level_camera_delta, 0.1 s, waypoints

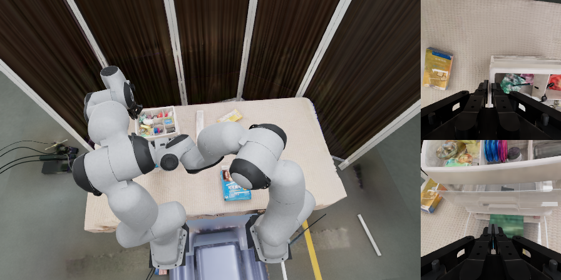R -284 1076 513, -34 80 50, 93 21 29, 1. L -417 985 682, -1 100 2, 98 1 18, 5. Camera 1226, -2 88 48, 100 2 0

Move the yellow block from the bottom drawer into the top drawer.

R502502500499500499499 L507508498498499499495
